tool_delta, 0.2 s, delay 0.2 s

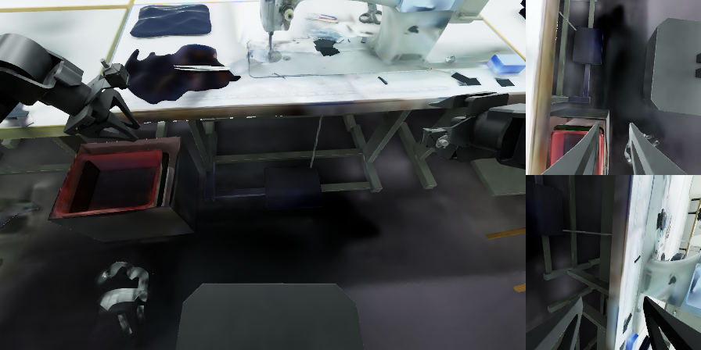R 331 337 315, -20 62 76, -11 -79 61, 59. L -256 355 305, 49 87 6, 12 0 -99, 30. Base. Camera 420, 0 87 50, 100 0 0

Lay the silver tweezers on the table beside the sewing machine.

R500500500500500500501 L500500500500500500499 B520499495
